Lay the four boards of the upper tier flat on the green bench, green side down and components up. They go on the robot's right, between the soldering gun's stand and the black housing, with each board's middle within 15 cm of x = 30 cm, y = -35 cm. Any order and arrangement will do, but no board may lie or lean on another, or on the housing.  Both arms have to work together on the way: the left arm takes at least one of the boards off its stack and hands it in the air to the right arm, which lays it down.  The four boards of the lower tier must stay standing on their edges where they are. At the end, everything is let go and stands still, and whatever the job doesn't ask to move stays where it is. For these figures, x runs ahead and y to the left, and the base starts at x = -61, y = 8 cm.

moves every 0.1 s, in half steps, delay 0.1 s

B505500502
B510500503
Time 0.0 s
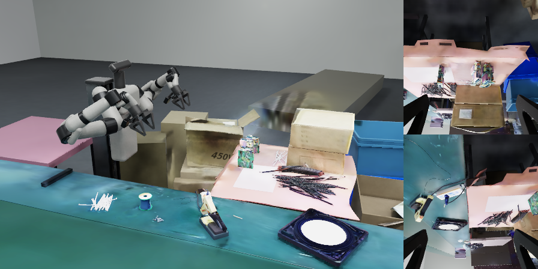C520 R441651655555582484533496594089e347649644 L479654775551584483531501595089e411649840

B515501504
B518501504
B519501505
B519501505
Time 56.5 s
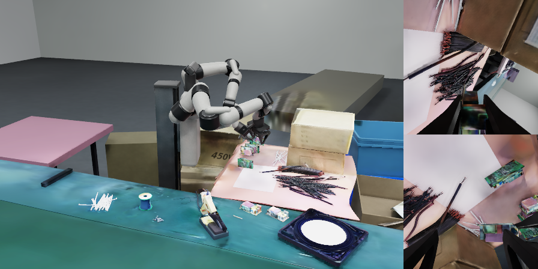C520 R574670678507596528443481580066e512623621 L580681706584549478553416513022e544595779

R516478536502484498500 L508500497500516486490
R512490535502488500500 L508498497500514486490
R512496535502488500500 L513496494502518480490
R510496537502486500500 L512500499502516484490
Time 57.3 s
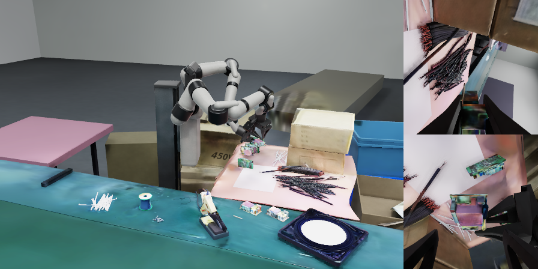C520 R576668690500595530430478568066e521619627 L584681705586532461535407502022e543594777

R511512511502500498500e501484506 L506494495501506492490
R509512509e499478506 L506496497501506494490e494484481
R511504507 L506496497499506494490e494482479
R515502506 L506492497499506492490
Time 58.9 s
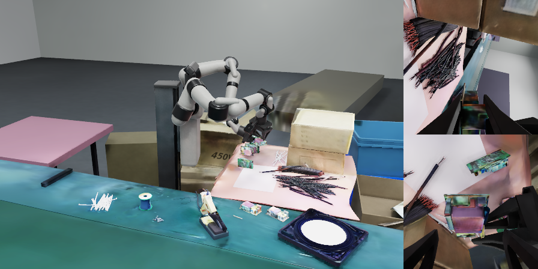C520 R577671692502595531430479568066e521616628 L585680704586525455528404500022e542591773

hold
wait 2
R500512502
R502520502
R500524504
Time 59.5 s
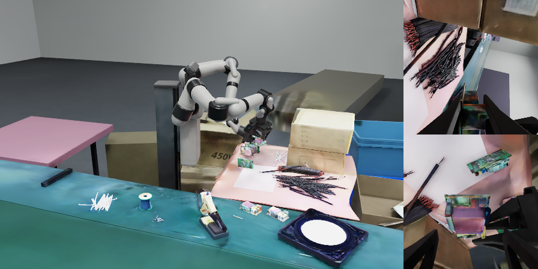C520 R578672692502595531430480568066e521616628 L585680704586525455528404500022e542591773

R498524502
R498520502e501488506
R500516502498500502500e501482508
R502508500
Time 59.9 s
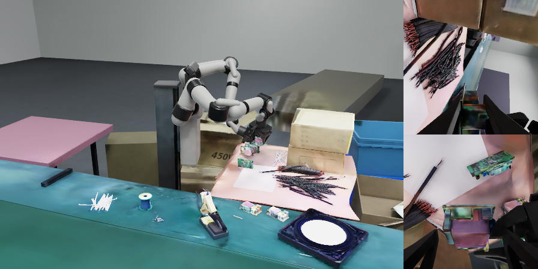C520 R577678693500595531430478568066e522617629 L585680704586525455528404500022e542591773

R508502501
R504510502
R502506502
Re498492502
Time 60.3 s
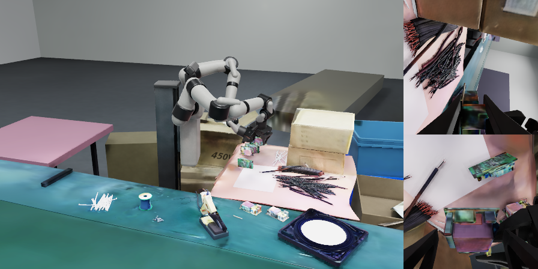C520 R578678693501595530430479568066e522616630 L585680704586525455528404500022e542591773

Re498492500
hold
hold
hold
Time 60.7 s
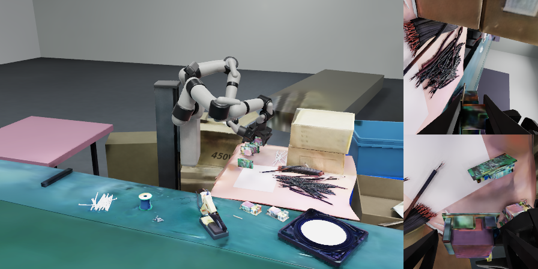C520 R578679693500595530430479568066e522615630 L585680704586525455528404500022e542591773

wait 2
R500498498500500500494
R500500498500500500494
R500500498498502500489
R498500500500502500489
R500500500500500500489
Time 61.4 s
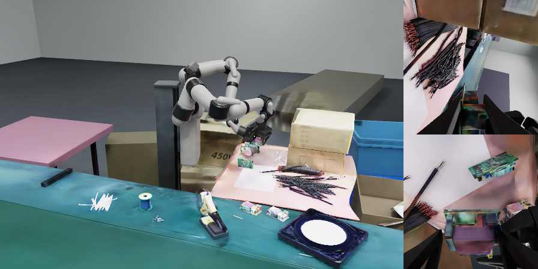C520 R578679693501595530430479568055e522615630 L585680704586525455528404500022e542591773

R500502500500500500489
R500502498498500500489
R500502498500500500494
R500502498500500500494
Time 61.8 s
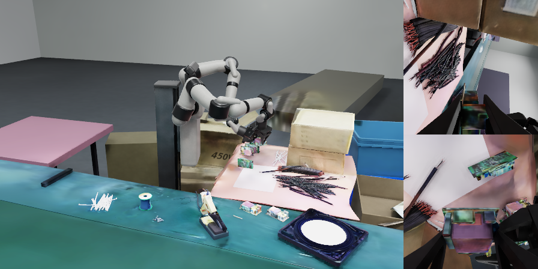C520 R578678694501595530430479568049e522615630 L585680704586525455528404500022e542591773

R500502500500500500494
R500500500498500498505
hold
hold
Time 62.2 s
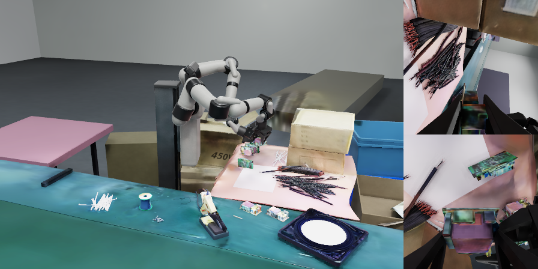C520 R578678694501595530430479568049e522615630 L585680704586525455528404500022e542591773

hold
L500500500500500500525
L500500500500500500525
L496500500500500500519
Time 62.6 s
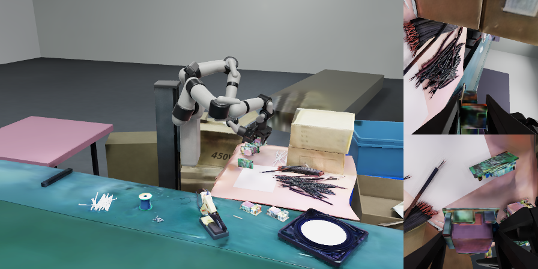C520 R578679693501596529430480569049e522615630 L585680704586525455528404500035e542591773

R502496502 L494498503
R502496502 L474492519500498502500e482478502
L453488533501496506500e469468512
R495504472500510500500e475480489 L466490534499492510500
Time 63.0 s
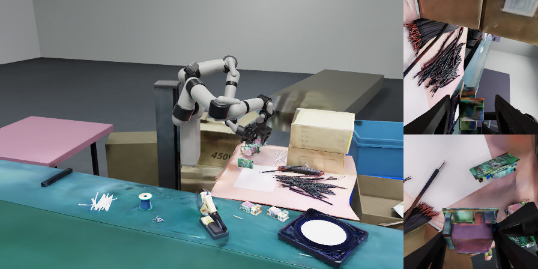C520 R578679693501596529430480569049e521614630 L581680706586526456529404499046e540589774

R490510443500520498500e453474477 L489490529499486512500
R487510421496526498500 L495496531500484514500
R487510421496526496500 L499498526498484516500
R486514425496526496500 L501502526498484520500
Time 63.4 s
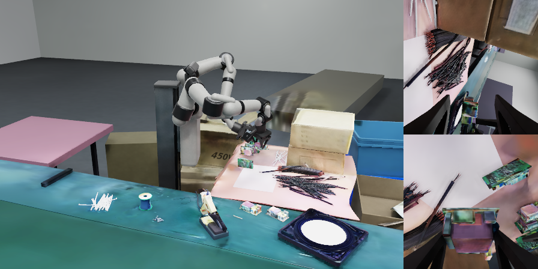C520 R577681683507596527439482577049e514611626 L578679713587534464538407503046e535585778

R486514425498526496500 L505500526498482520500
R485514423498526498500 L505498526498482518500
R486514425498526498500 L503500526500482518500e489504531
R482518426496526498500e452498483 L503502528500482520500e489504531
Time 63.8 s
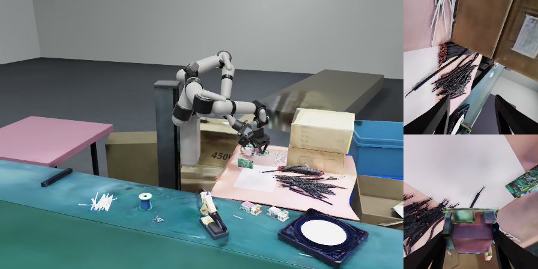C520 R575682668515596523453486587049e503607623 L578680718585546474549413509046e532584782

R482518426496526498500e452498485 L501506528498482522500
R484518425498526498500 L502508532500482522500
R485516423498526498500 L503504528500482518500
R481518424498526498500 L505502528500482518500
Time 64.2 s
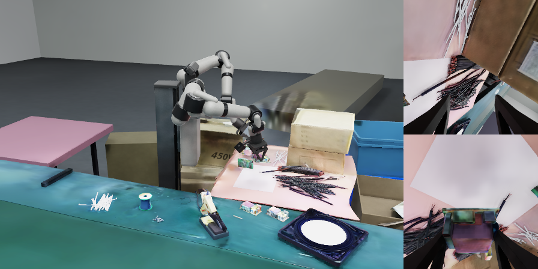C520 R573685654521596518468489594049e494605621 L578681723580559484561422516046e530584787

R481518424496528498500 L505500530498482518500
R481518424496528498500 L507500529498482518500
R485518423498526498500 L505502530500482520500
R483518423498526498500 L507500527500482518500
